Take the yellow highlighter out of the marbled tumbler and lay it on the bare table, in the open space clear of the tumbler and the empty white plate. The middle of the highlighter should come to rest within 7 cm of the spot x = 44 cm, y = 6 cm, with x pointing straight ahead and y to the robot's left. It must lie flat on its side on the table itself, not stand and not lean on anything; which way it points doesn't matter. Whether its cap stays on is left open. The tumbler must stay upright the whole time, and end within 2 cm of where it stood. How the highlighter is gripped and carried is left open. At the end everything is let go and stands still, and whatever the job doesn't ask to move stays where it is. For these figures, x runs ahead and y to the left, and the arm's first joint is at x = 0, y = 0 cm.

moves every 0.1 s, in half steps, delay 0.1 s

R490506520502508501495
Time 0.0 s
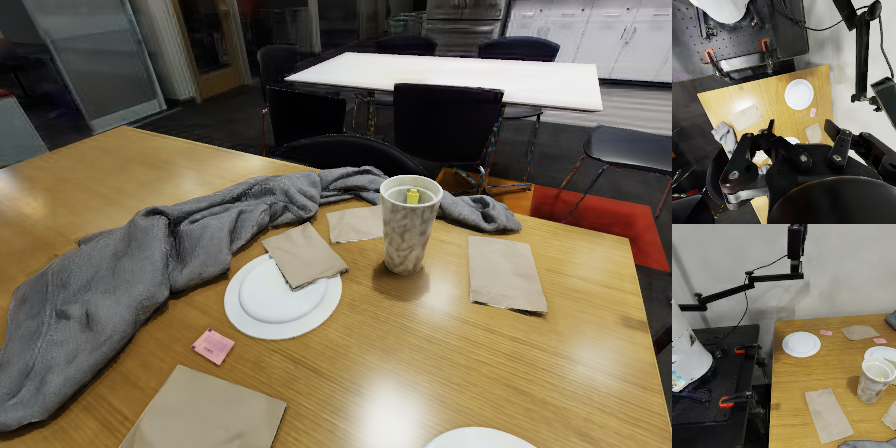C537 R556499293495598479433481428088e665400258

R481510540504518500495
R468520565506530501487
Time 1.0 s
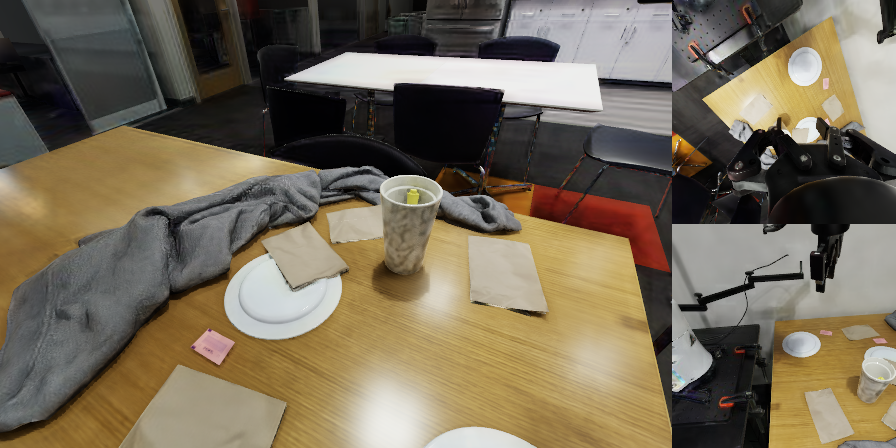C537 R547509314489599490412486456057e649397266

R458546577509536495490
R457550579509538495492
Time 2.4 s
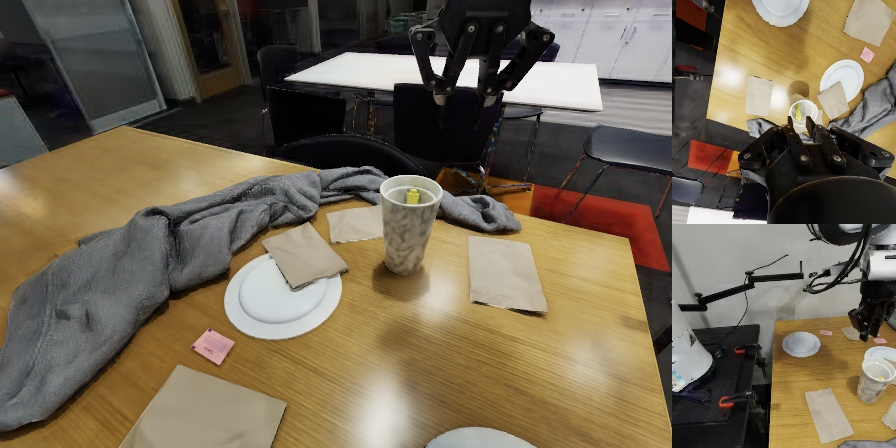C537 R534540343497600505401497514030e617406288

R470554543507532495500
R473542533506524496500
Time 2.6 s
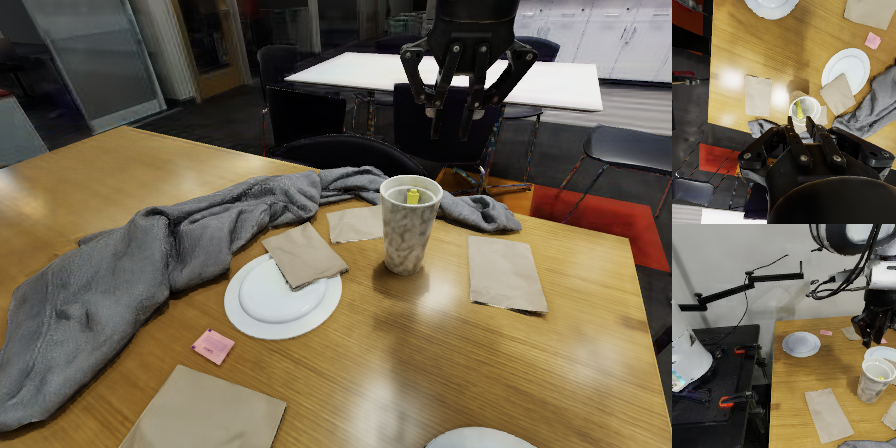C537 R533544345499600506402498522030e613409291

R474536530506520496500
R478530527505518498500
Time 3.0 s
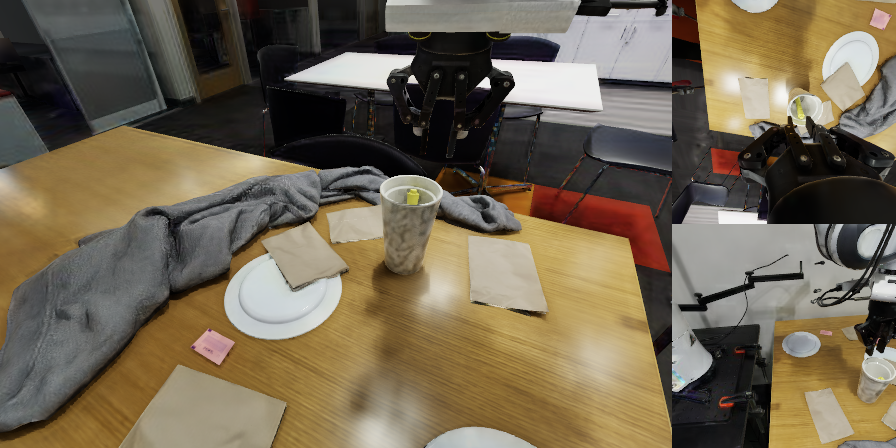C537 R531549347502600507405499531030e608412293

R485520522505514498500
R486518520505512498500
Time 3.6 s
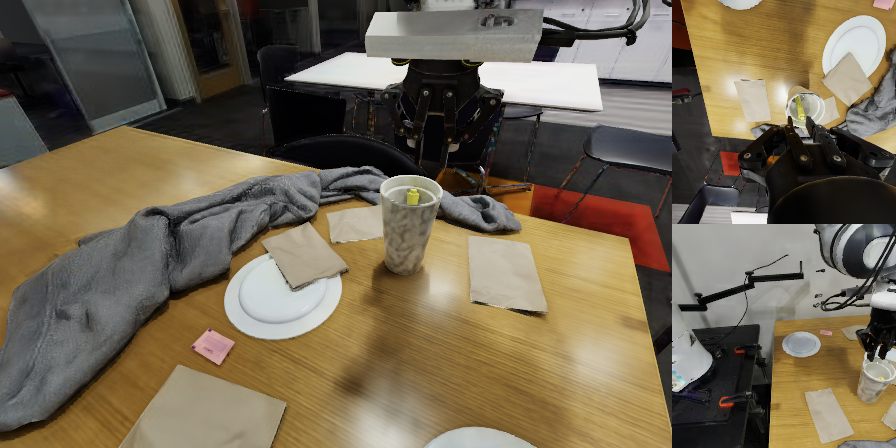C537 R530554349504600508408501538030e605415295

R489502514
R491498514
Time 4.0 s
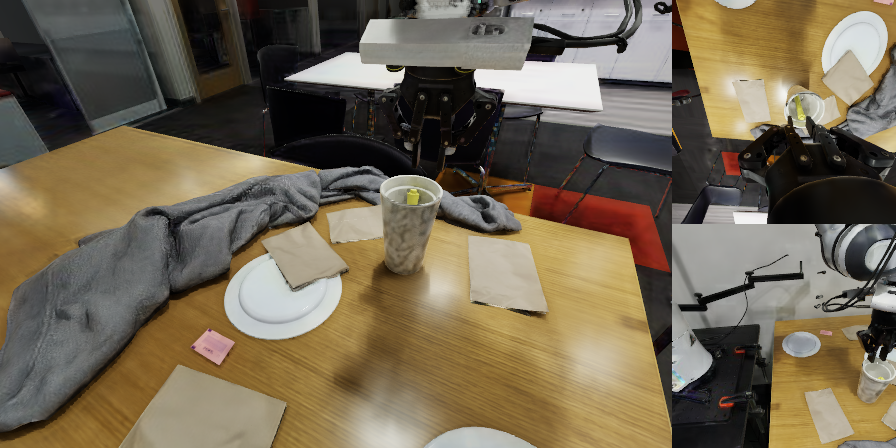C537 R530554350504600509408500539030e604415295

R493498510
R496500505
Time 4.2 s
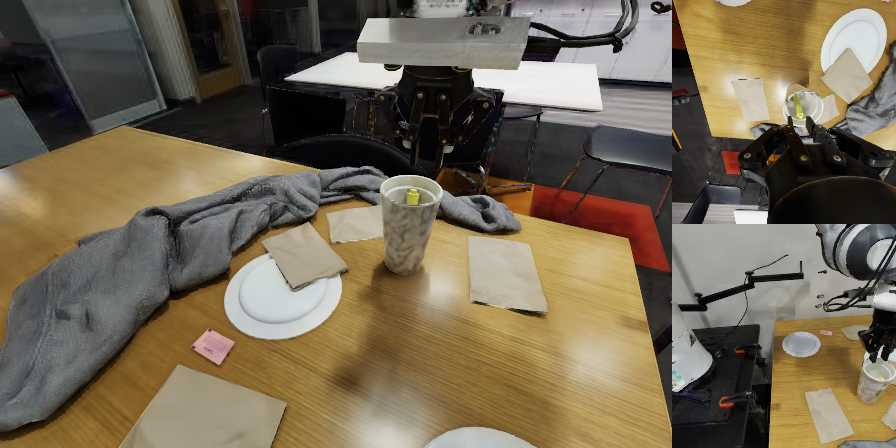C537 R529554351504599510408500540030e604416295

hold
hold
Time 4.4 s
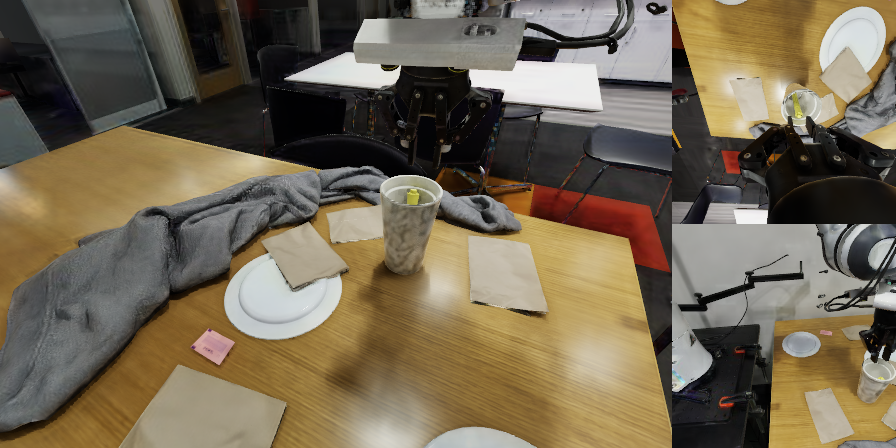C537 R529554351504599510408500540030e603416295

hold
hold
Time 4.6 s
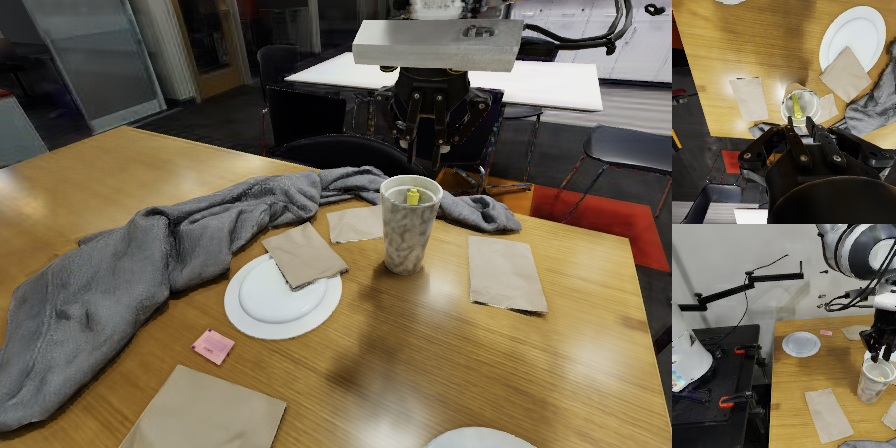C537 R529554351504599510408500540030e603416295

hold
R490526502
R480554504
R475568506
R477578506
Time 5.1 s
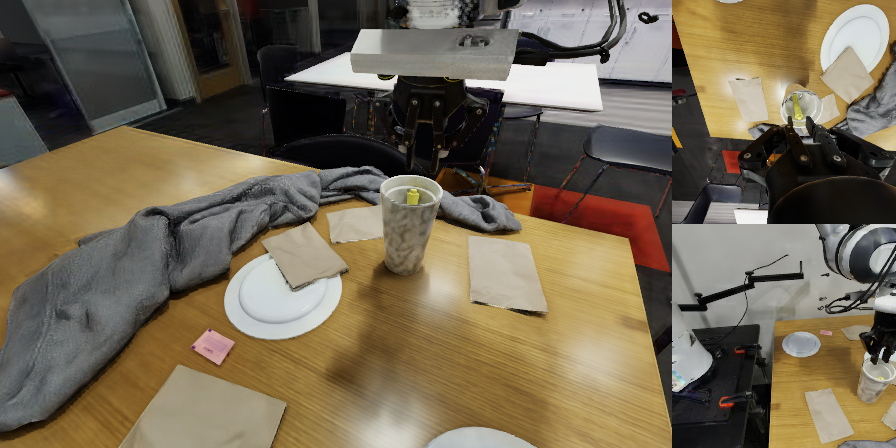C537 R528558351505599510408501540030e600419296

R481574506
R486556506
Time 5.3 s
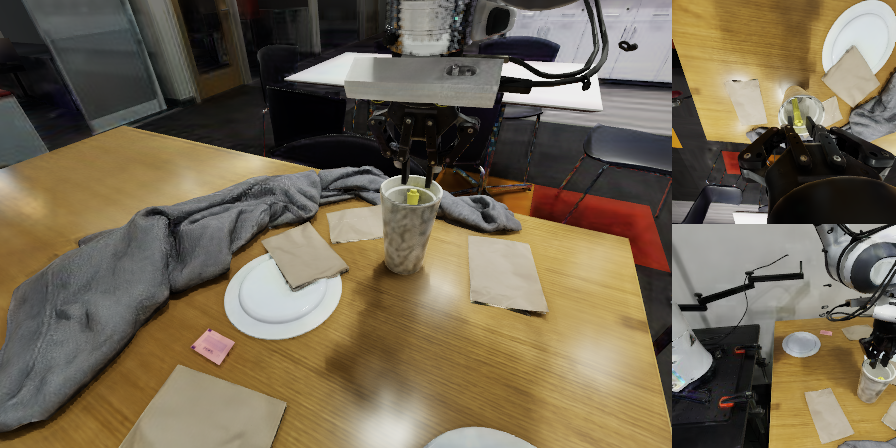C537 R527564351506599509408502540030e597422297

R488546505
R488536505
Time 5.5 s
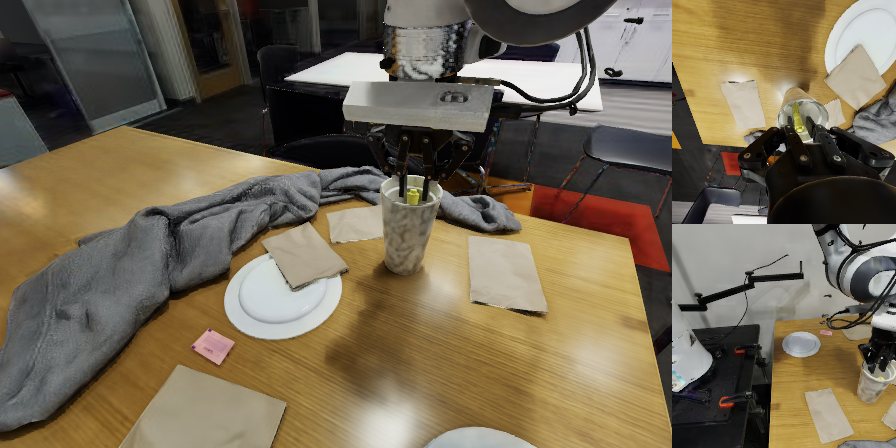C537 R527568351506599509408502540030e595424298

R491528505
R493522505
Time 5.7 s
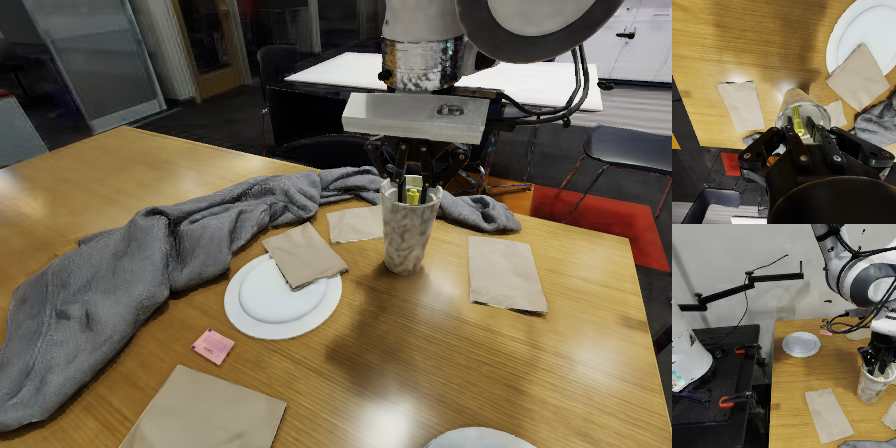C537 R526571351506599509408502540030e594426299

R494516508
R497508512
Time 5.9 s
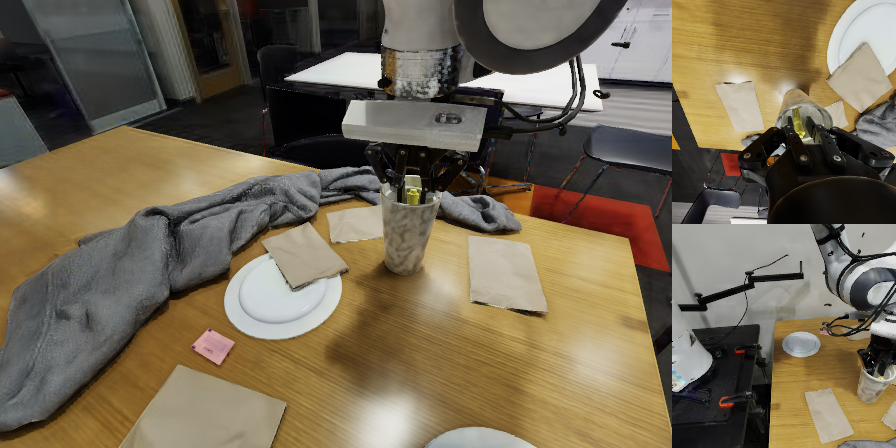C537 R526572351506599509408502540030e593427299

R498504517
R498502517
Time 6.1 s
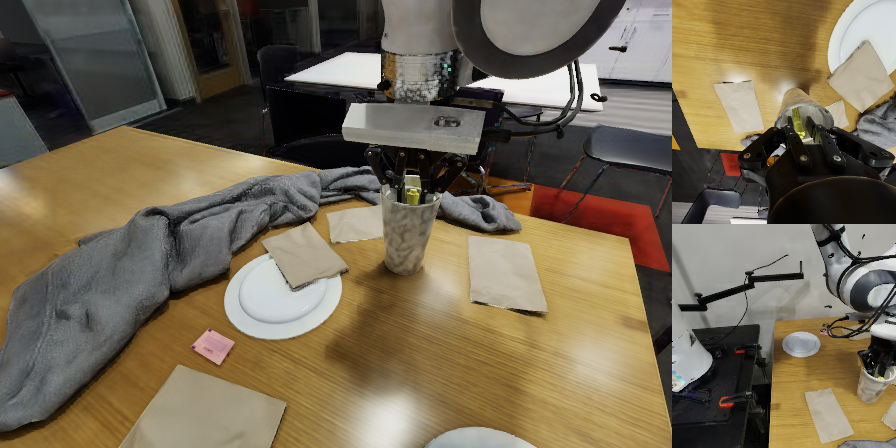C537 R527573352506599510409502540030e593427300

R500502518500498504494
R501502516500498504494
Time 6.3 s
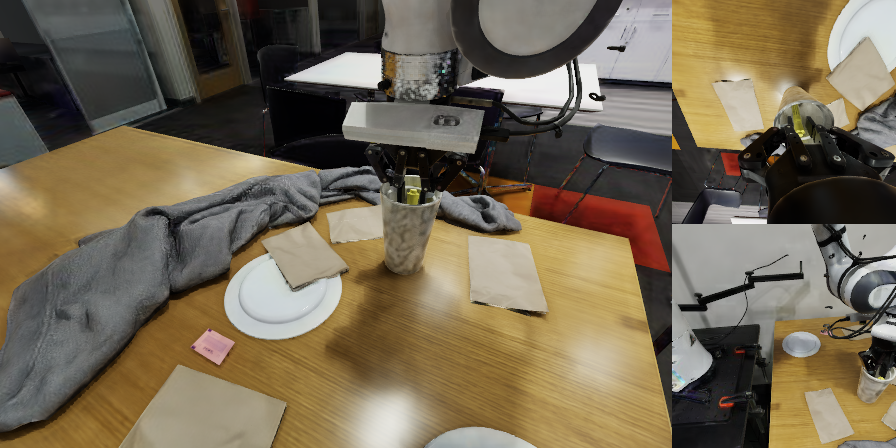C537 R527572353506599510409502541028e593427300

R500502513500498504495
R499502511
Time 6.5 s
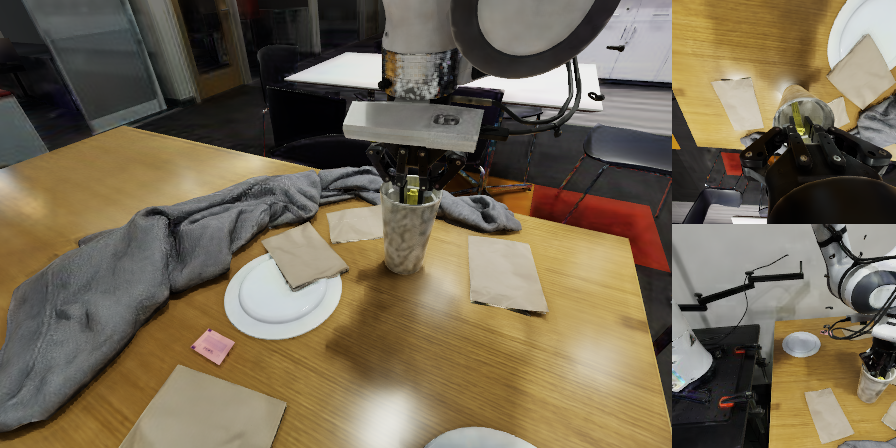C537 R527572354506599510409502541024e593427300

R498502508
R497502505
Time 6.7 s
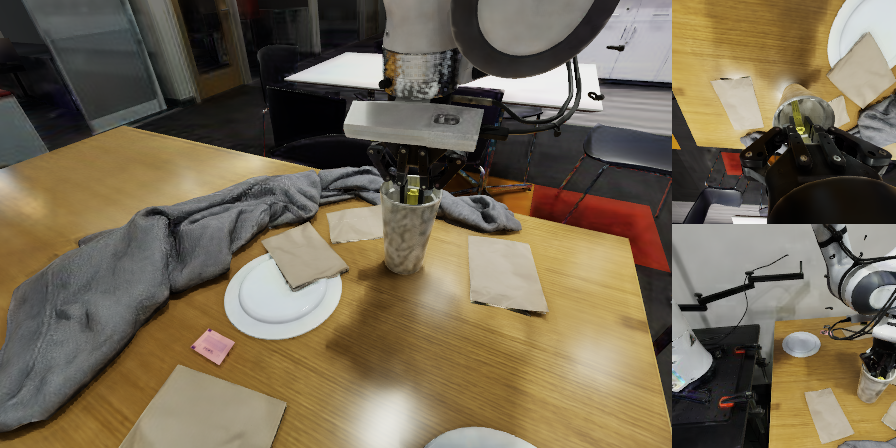C537 R527572354506599510409502541024e593427300

R497502505
R498502504
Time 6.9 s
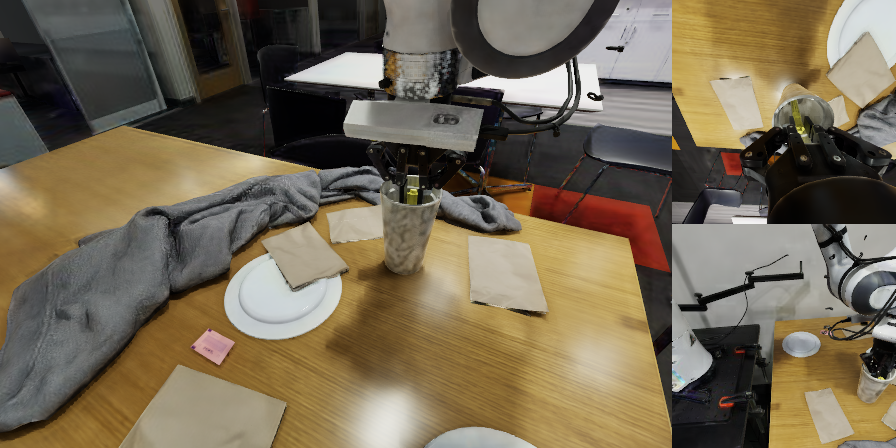C537 R527572355506599511409501541024e593427300

hold
hold
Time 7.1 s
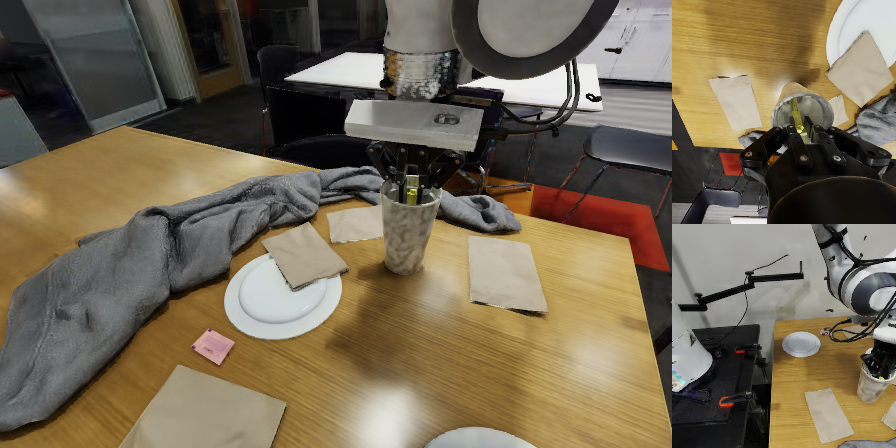C537 R527573355505599511409500540024e593428301

R500500496
hold
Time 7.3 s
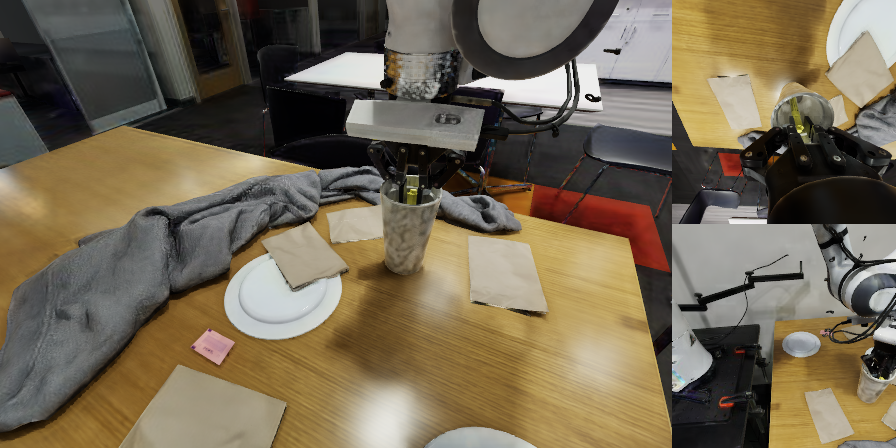C537 R527573355505599510408500540024e593428301

hold
hold
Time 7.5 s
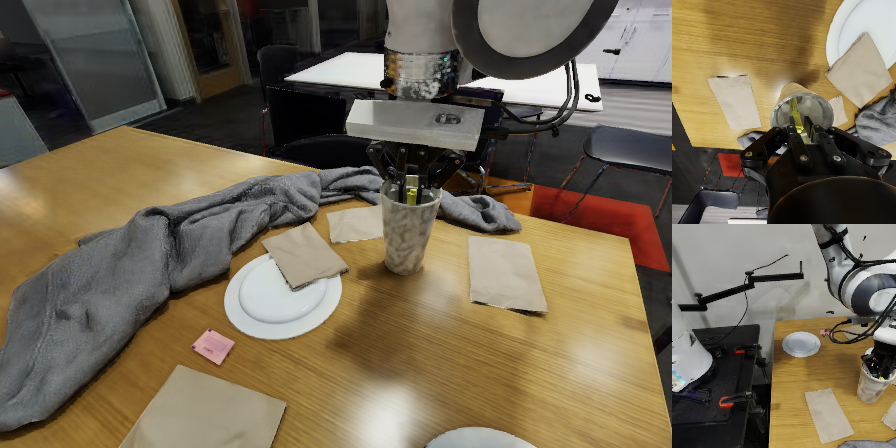C537 R527573355504599510408500540024e593428301

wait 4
R501500498498500499476
R501500498498500499476
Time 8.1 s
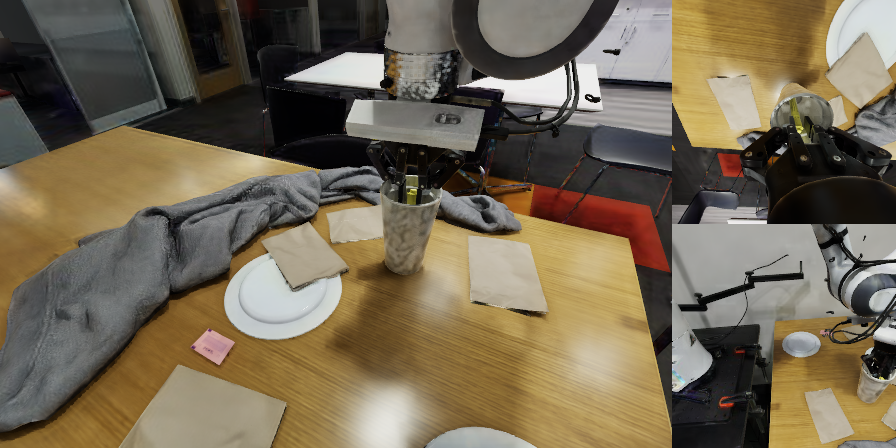C537 R527573355504599510408500540020e593428301

R501498498498500499480
R501498498500500500483
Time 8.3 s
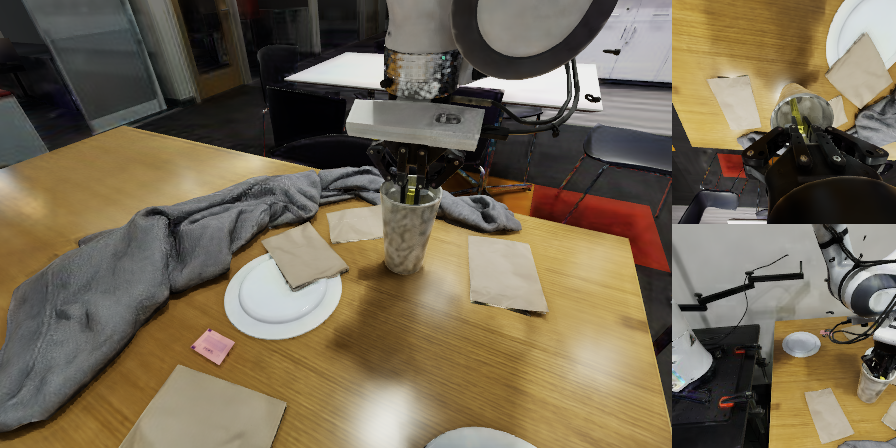C537 R527573355504599510408500540017e593428301

R501498498500500500483
R501498498500500500483
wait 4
R500482496
R499466493
R501428494500508500490
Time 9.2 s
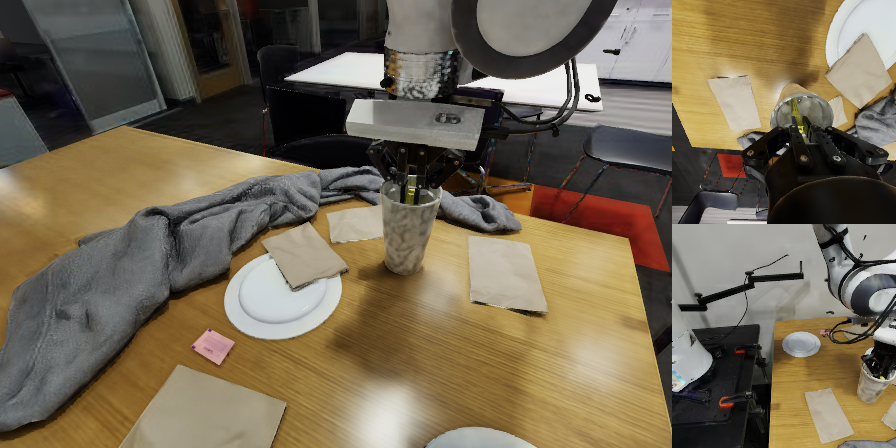C537 R526572355504599510408499540017e594427301

R504392491498516499490
R512358490499530497490
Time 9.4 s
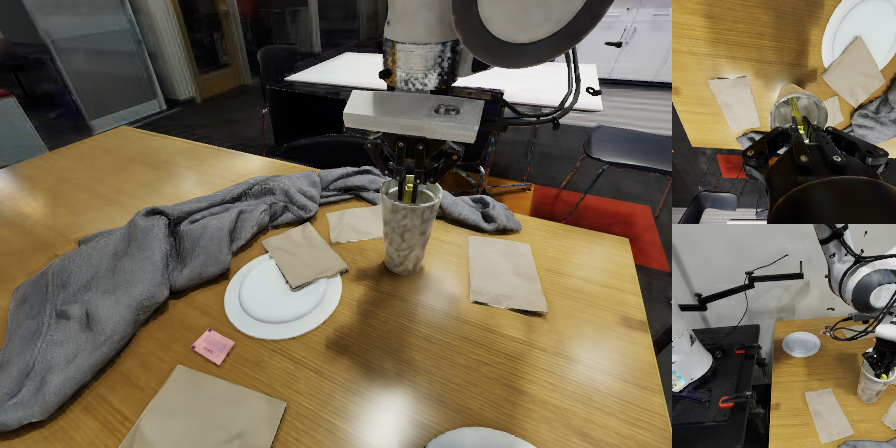C537 R525567355503599510409499541017e596424300

R515338487500542496490
R518340486500550496490
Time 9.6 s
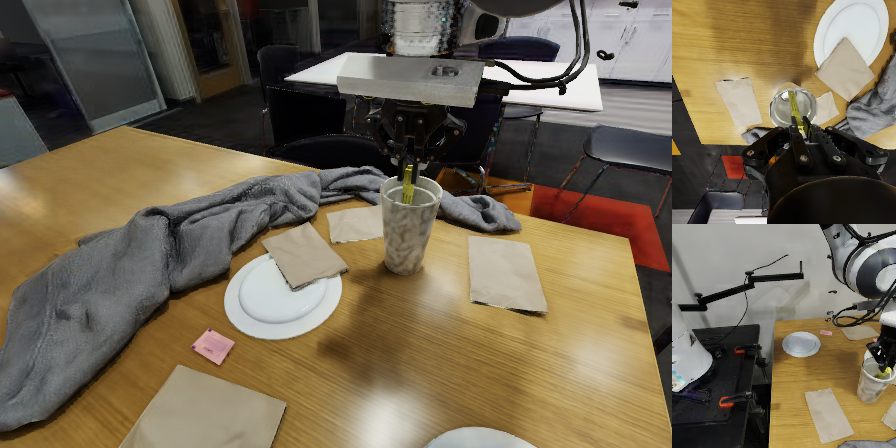C537 R525556355503600509413499548017e600420297

R519354485500554496490
R519388485500550496490
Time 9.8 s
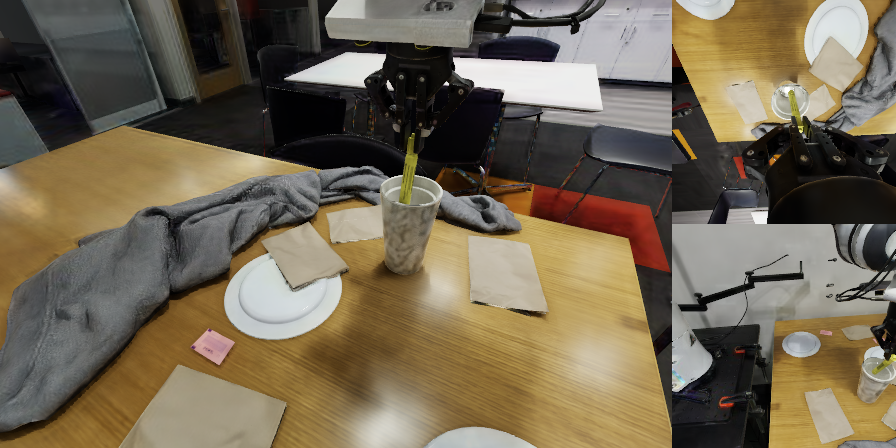C537 R525545355505600508419499559017e604415294

R517416488500546496490
R513452491502532496490
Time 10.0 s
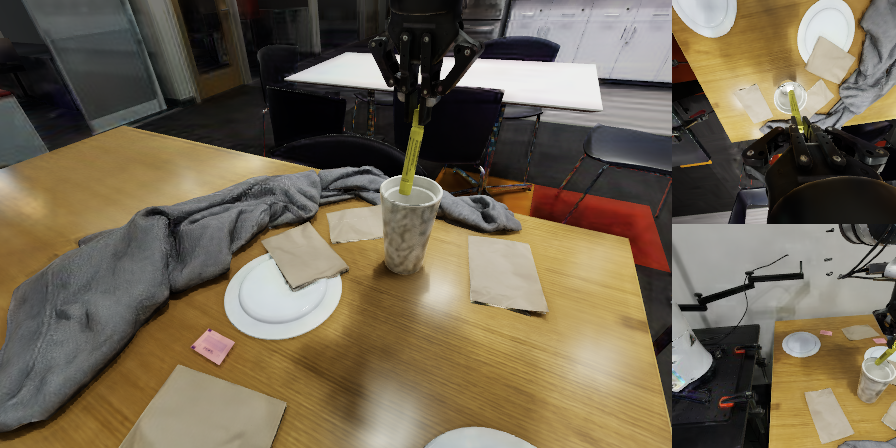C537 R526537354505600507426499567017e607412291

R511476496502522496490
R508490497502514496490
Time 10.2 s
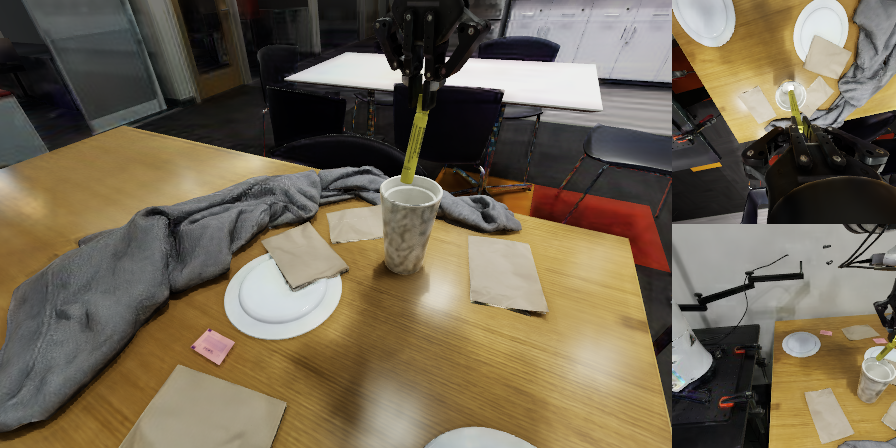C537 R527535354505600507429499571017e609411290

R508496497500510496490
R508496497500508496490
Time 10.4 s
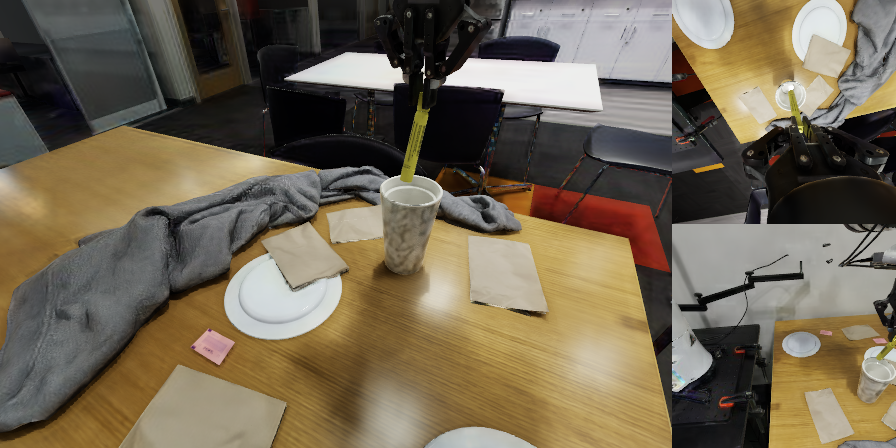C537 R527535353506600507430499571017e609411290

R505494498500508496490
R503494499502506496490
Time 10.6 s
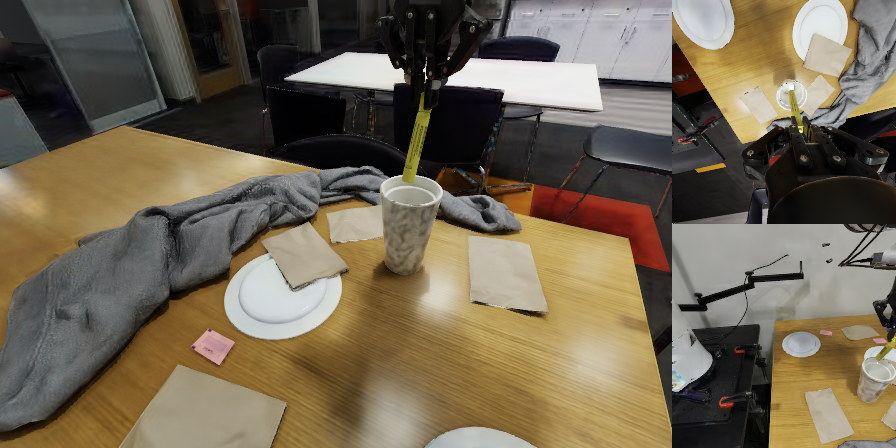C537 R528535353507600507431500573017e609411290

R500494500
R499494502
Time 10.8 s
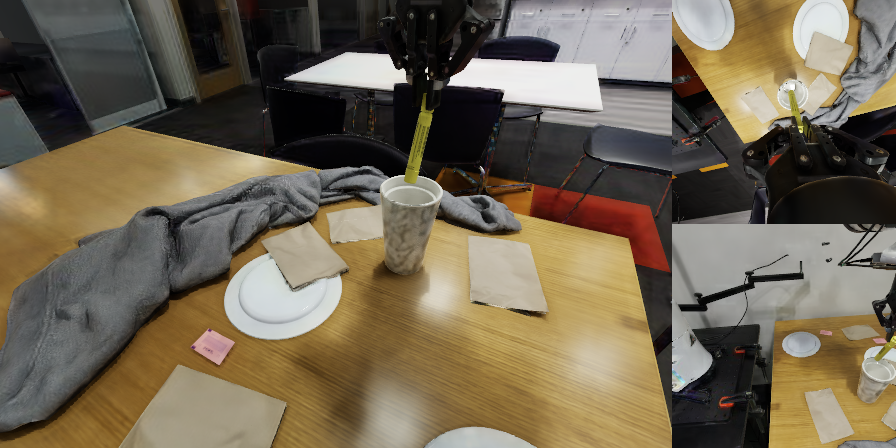C537 R528535353507599507432500574017e608411289

R498494504
R497496505
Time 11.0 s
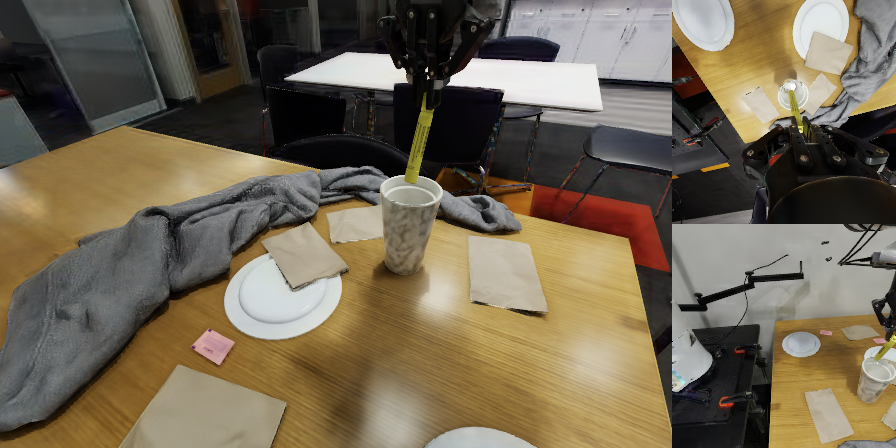C537 R528534353508599507433500574017e609411289

R497498505
hold
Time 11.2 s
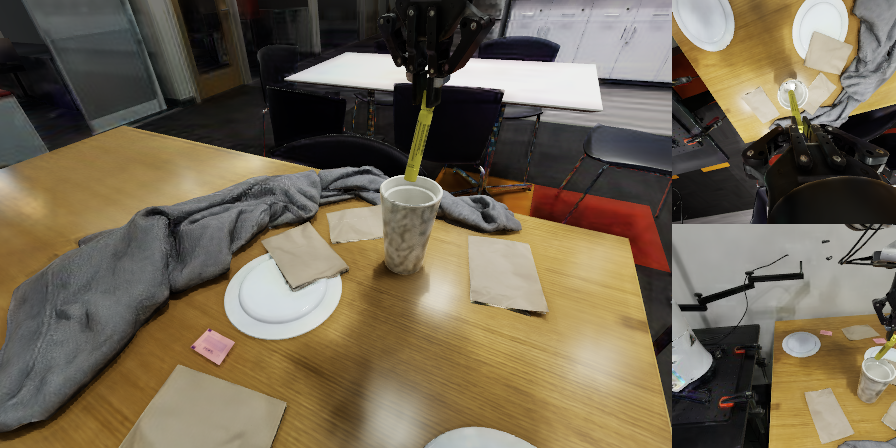C537 R528534353508599507433500574017e609410289

hold
hold
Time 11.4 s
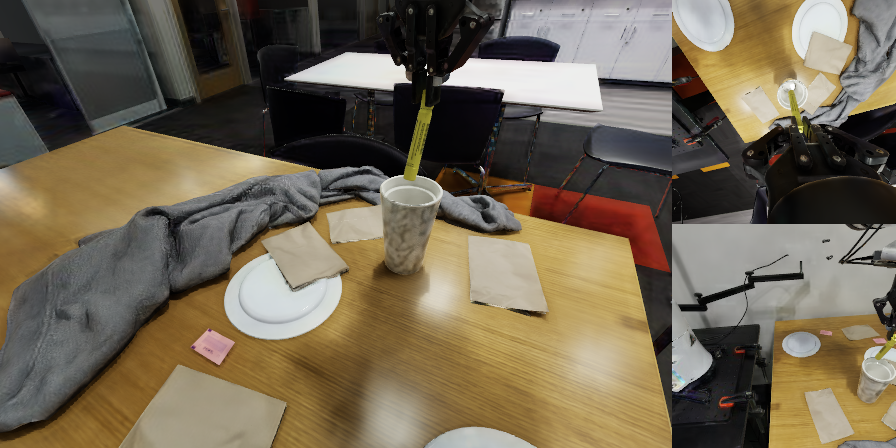C537 R527534353507599507433500574017e609410289

hold
R509502486492500507490
R519504471486500515490
R532516449475502528490
R544528432468502538490
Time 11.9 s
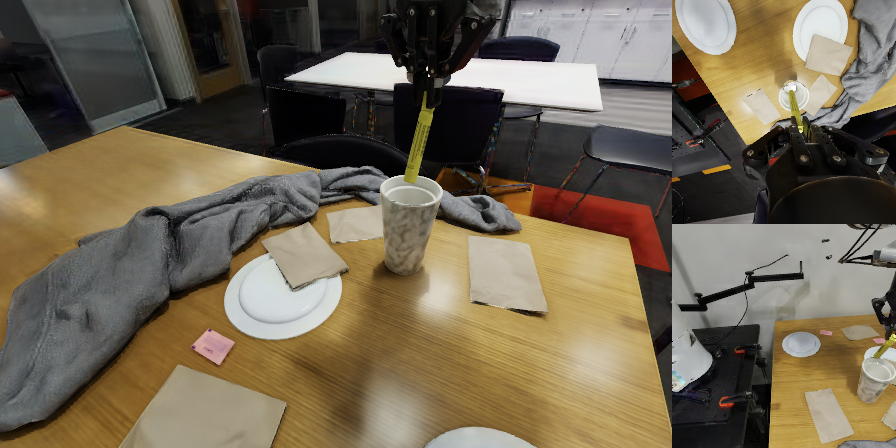C537 R528535350504600501434502575017e610410289

R542522447478500532490
R545532449481500531490
